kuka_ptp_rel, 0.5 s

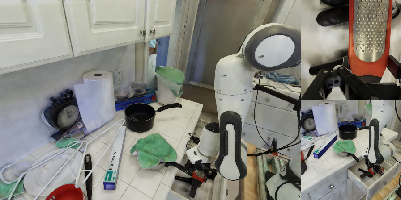R joints 2 40 0 -157 4 196 -89, 307 1 -124, -4 -2 -100, -100 1 4, 69. Camera 347 535 598, 39 -76 -52, -87 -49 6

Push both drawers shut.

PTP_REL {A1 0.95, A2 0.11, A3 -0.52, A4 0.04, A5 0.15, A6 0.09, A7 0.31}
GRIP(86.3)
